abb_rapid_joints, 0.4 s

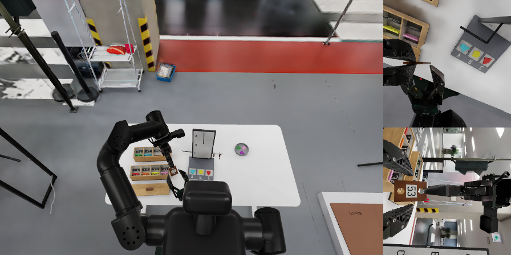R joints -6 -13 67 -88 -2 -17 -39, 368 159 146, 87 49 8, 49 -87 3, 60. L joints -118 31 -133 -91 84 57 -49, 388 171 180, -36 -23 -90, -80 -42 43, 5. Camera -123 37 1324, 57 2 -82, 4 -100 0
T_ROB_R: MoveAbsJ [-5.9,-12.7,67.3,-87.6,-1.5,-17.3,-38.5], vmax, fine, tool0;
T_ROB_R: g_MoveTo 59.8;
T_ROB_L: MoveAbsJ [-118.2,30.8,-132.9,-90.7,84.1,57.0,-48.8], vmax, fine, tool0;
T_ROB_L: g_MoveTo 4.8;

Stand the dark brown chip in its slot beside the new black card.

T_ROB_R: MoveAbsJ [-3.6,-15.2,67.9,-90.2,-0.1,-17.9,-40.0], vmax, fine, tool0;
T_ROB_R: g_MoveTo 60.5;
T_ROB_L: MoveAbsJ [-118.1,30.7,-133.4,-89.3,81.7,55.7,-50.8], vmax, fine, tool0;
T_ROB_L: g_MoveTo 0.0;
